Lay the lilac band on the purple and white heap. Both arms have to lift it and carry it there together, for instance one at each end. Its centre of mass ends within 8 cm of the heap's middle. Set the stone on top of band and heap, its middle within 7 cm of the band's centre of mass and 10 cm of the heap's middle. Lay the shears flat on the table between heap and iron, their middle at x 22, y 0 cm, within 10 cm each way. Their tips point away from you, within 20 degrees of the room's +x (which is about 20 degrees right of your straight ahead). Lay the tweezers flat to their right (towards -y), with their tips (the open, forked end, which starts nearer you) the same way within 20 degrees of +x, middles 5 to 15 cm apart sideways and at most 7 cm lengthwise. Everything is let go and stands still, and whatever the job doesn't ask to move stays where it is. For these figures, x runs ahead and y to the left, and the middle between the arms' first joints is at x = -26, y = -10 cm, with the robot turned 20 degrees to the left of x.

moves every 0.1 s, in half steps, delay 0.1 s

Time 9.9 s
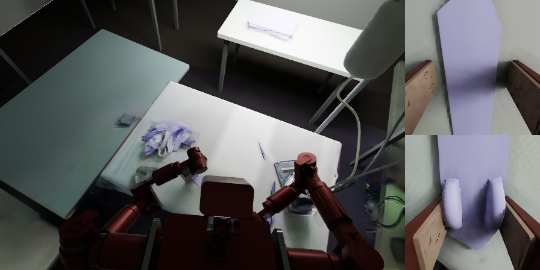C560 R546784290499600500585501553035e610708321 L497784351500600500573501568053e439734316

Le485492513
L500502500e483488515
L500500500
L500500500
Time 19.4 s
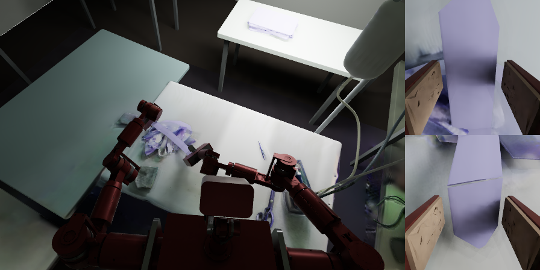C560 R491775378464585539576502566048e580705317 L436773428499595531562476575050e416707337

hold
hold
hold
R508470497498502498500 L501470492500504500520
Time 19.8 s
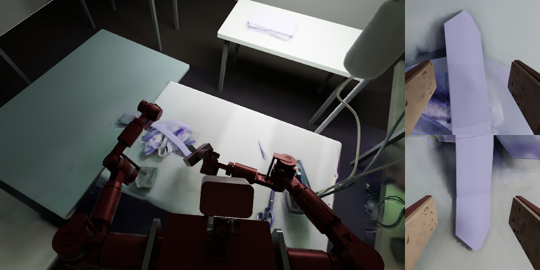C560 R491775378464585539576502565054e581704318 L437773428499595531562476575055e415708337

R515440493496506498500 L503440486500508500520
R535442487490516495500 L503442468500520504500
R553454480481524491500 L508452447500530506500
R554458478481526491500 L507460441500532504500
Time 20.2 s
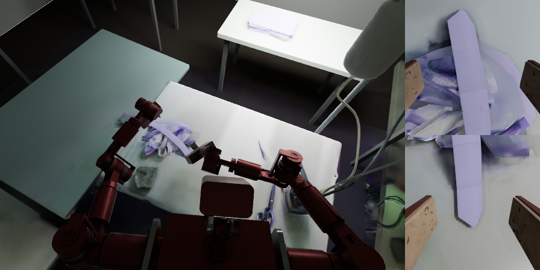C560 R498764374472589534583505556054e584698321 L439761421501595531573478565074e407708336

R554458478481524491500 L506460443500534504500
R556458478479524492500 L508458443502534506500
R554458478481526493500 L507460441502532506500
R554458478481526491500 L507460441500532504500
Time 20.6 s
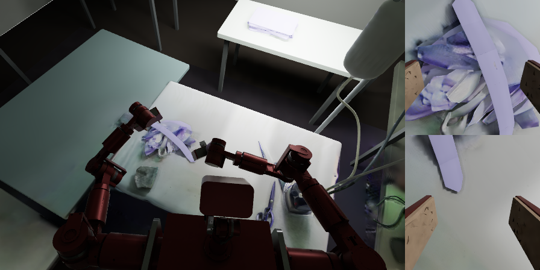C560 R509756370482595526592507540054e587693323 L440753410505595532587480546074e398711333

R554458478479524492500 L508458443500532504500
R529476488490512497500 L504476470500518504500
R506494498 L500496494
hold
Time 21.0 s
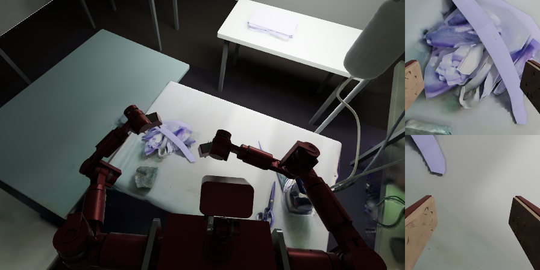C560 R517750367489598518596506527054e589688324 L442747401508595531594482530074e393711331

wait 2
L502504494500504500500e496504496
L505514482500516504500e491512491
L509528465501532508500e487522483
L512538447501544510500e480530475
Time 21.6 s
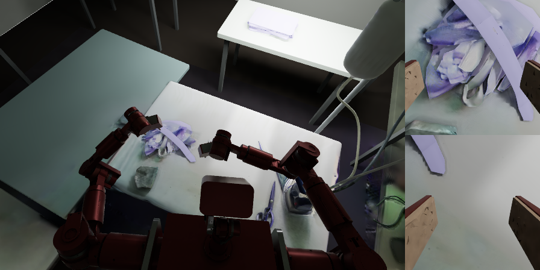C560 R517750367489598518596506527054e589688324 L442749398509595530597484521074e392713330

L515546433501554512500e474534470
L518550420499562512500e471536466
L517552408499568512500e471536462
L516550402499568510500e469536458
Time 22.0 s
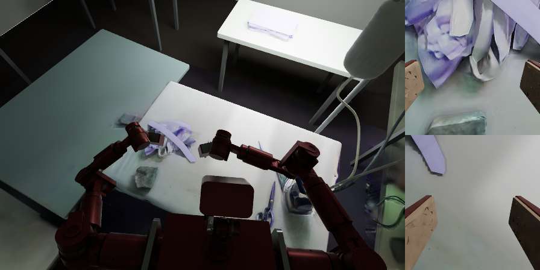C560 R517750367489598518596506527054e589688324 L446758382513596526597494476074e386720324

L514546401499564508500e471532458
L511538407500558506500e473528462
L508530419500548506500e477522468
L507522435498536504500e484514477
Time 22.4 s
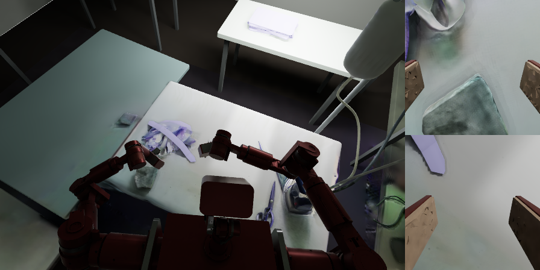C560 R517750367489598518596506527054e589688324 L449767362517597519575499434074e381726316

L503512462500522502500e491508485
L501504488500508500500e495504492
hold
hold
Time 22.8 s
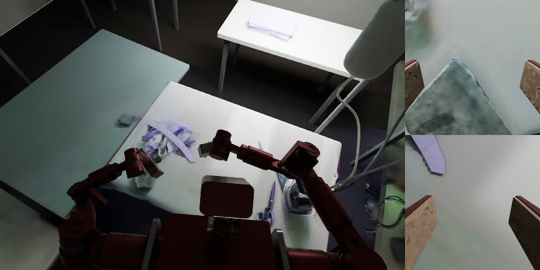C560 R517750367489598518596506527054e589688324 L450770355519597516565500424074e378728312

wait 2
L492522505e493506489
L477566514e482516469
L473574512e479516466
L484536505e491508483
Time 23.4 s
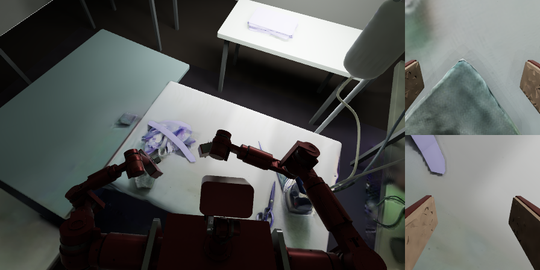C560 R517750367489598518596506527054e589688324 L447778357519597516564500424074e377730309

L496506500
hold
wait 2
L491500493
L481500487
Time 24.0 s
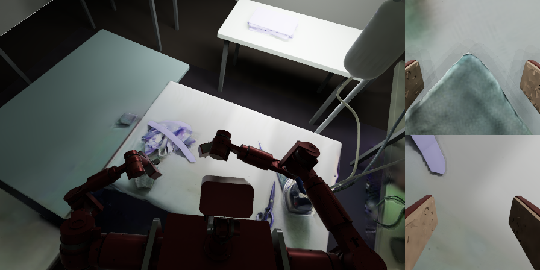C560 R517750367489598518596506527054e589688324 L445781357519597515565500424074e375730307

L479502484
L479500482
L477500482
L477502484
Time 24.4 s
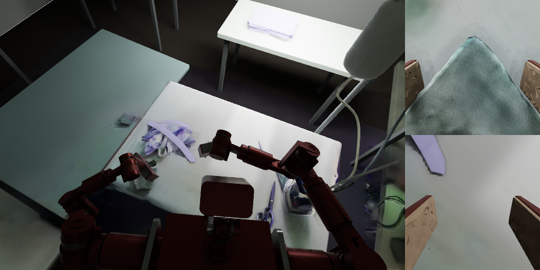C560 R517750367489598518596506527054e589688324 L441780354519597516565500424074e371730303

L479502484
L479500482e488508475
L477500482e488510473
L479502482
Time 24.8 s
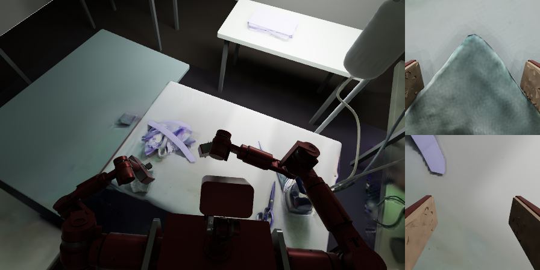C560 R517750367489598518596506527054e589688324 L436780350519597516565500424074e367731298

L477502482
L477502482
L479502484
L479502484
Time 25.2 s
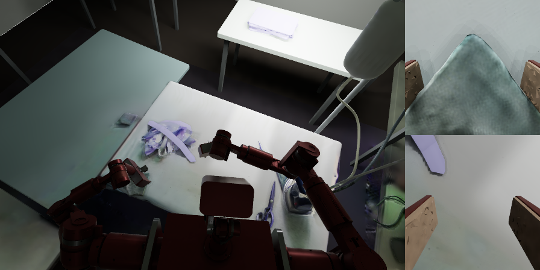C560 R517750367489598518596506527054e589688324 L432780347519597516565500424075e364730294

L489472493
L502444502e512500521
L496456496501496492471e500504494
L489478485501492486471
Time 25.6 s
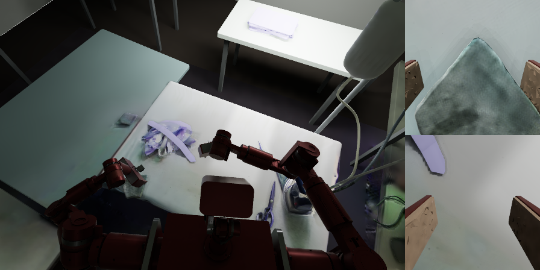C560 R517750367489598518596506527054e589688324 L429774345520597516565499424064e361729292

L476480474500490478493
L469472468500488472500
L465470465498486470500
L463470465499486468500
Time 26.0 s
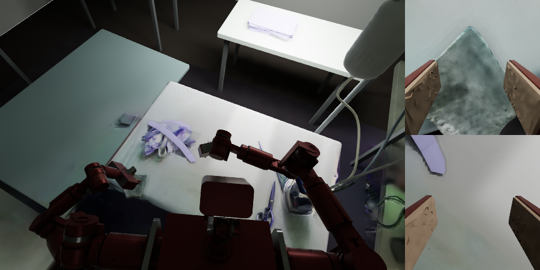C560 R517750367489598518596506527054e589688324 L424768340536592519570487430047e353726278

L465470463499486468500
L465472461500486470500e471470390
L465472463500486470500e485474391
L467472460498486468500
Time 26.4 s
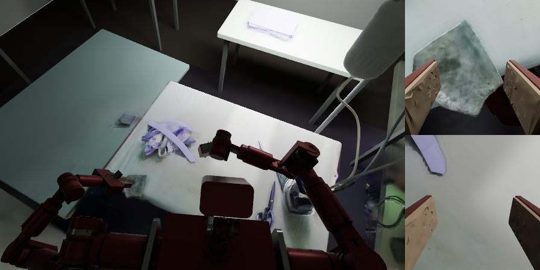C560 R517750367489598518596506527054e589688324 L417760332555580525571471436047e345719254

L467470460497486466500
L465470463498484468500
L467470462498484468500
L467470462499486466500
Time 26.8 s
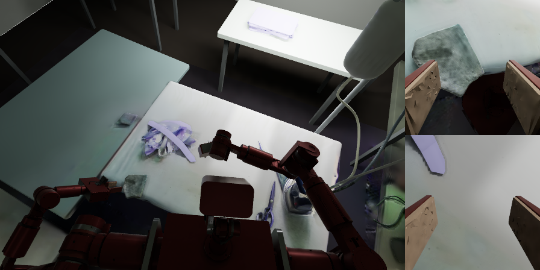C560 R517750367489598518596506527054e589688324 L409753325569565531569454444047e346717234

L467468462499486466500
L467466464499486468500
L482482479499492482500
L498498494
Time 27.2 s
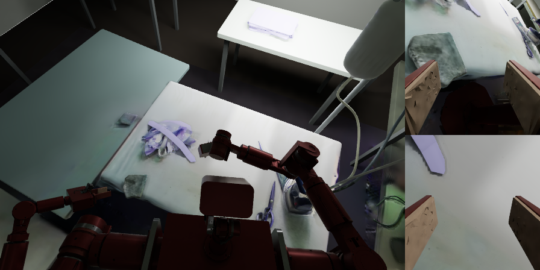C560 R517750367489598518596506527054e589688324 L402746318579548538562439450047e353720220

hold
hold
L502504502500496496500e508508495
L503512508499486484500e527524486
L505524512496476468500e552544474
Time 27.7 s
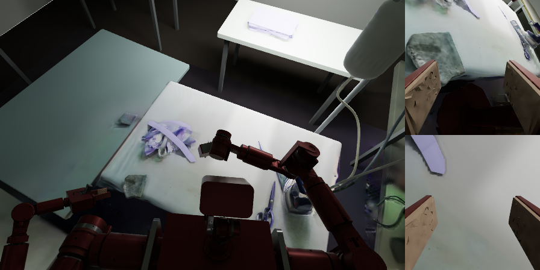C560 R517750367489598518596506527054e589688324 L402747318580545540560436452047e357722218

L507540513493466456500e579558464
L509554513492456446500e603564456
L511566509489450443500e623562454
L514576503485450441500e633552459
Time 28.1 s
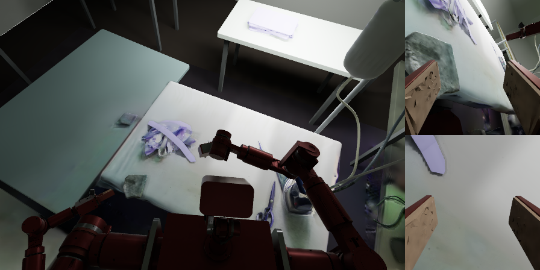C560 R517750367489598518596506527054e589688324 L404757321576520561545415472047e374733211

L522582496484450443500e636540465
L527584490482454449500e630526472
L531576486484462455500e613514479
L531558486487472467500e587506487
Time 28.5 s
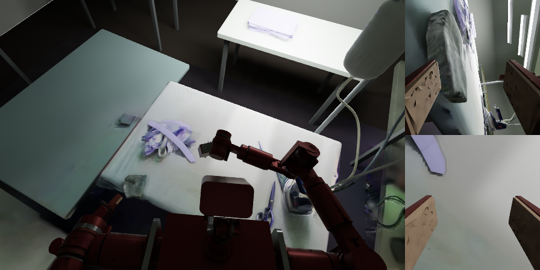C560 R517750367489598518596506527054e589688324 L408774320554502584513401494047e401742204

L521534490490482481500e554500492
L508512495497492492500e520498496
hold
hold
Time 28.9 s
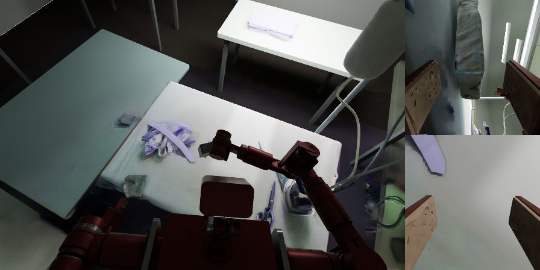C560 R517750367489598518596506527054e589688324 L412780318544500590500400500047e412742202

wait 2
L510498521e497506508
L529494560e500520524
L531490564e502522528
L514492531e501510514
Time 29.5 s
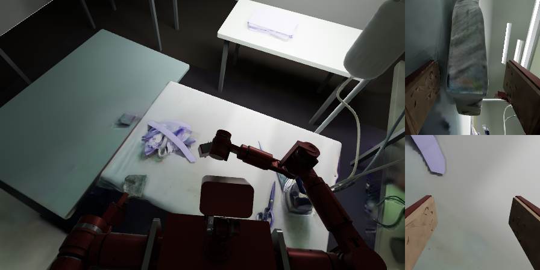C560 R517750367489598518596506527053e589688324 L416779327544500590500400500047e412744205

L502498506
hold
hold
hold
L502500500500502500460
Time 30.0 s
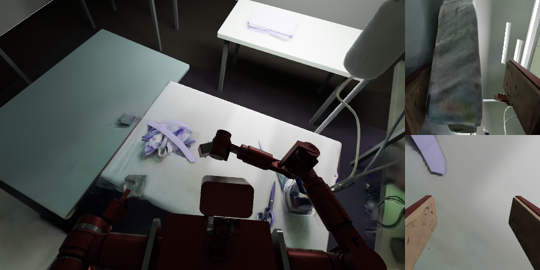C560 R517750367489598518596506527053e589688324 L416779328544500590500400500047e412745206

L502500500498502500460
L502498500500500500473
L502498500500500500473
L500498500500502500473
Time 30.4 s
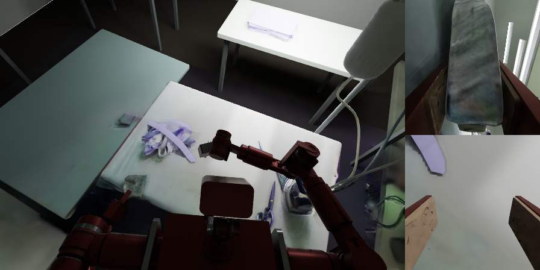C560 R517750367489598518596506527053e589688324 L416780327544502590501400501028e412745206

hold
hold
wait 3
L502472502
L502446502
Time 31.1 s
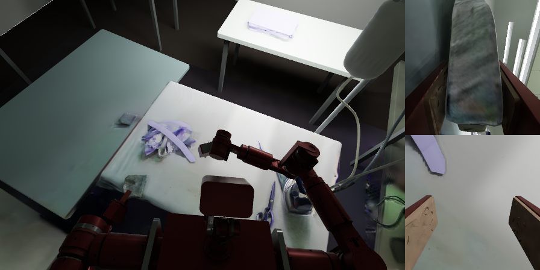C560 R517750367489598518596506527053e589688324 L417779327544501590501400501028e410745206

L510444523494506504490
L520446545489510507490
L522450552489512511490
L525458558489514513490
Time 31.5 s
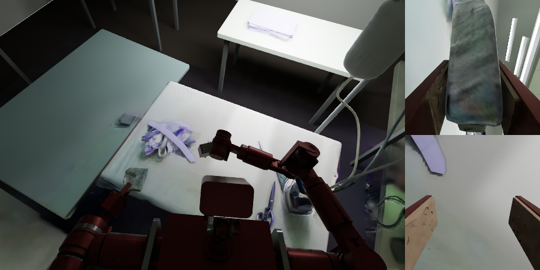C560 R517750367489598518596506527053e589688324 L420767334549508587503400507027e399741205

L525458560489514513490
L525458560489514513490
L525456562491514515490
L523454564491514515490e418488603
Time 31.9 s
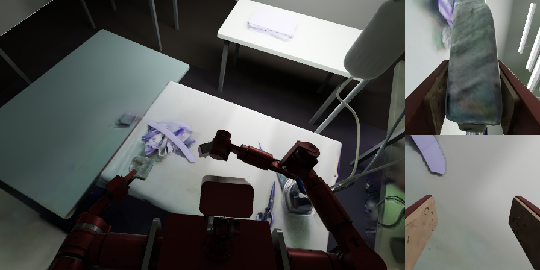C560 R517750367489598518596506527053e589688324 L426758347557520580510402517027e372737219

L523452566491514515490e474526602
L523450566493514515490
L523450566493514513490
L523450566491514513490
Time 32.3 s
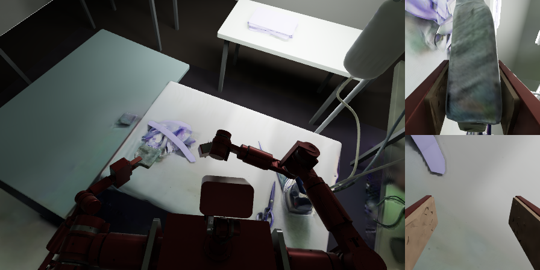C560 R517750367489598518596506527053e589688324 L432749360563533570521406525027e362738243

L523448566491514511490
L523446568491512511490e498488635
L511466541496506506490e506496576
L501484514
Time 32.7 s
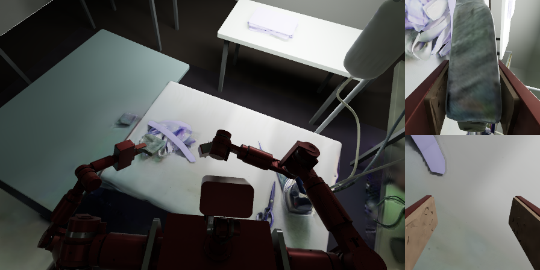C560 R517750367489598518596506527053e589688324 L436740373566544561532410530027e359737269

L498498502
L500496502
L500496502
L498496502
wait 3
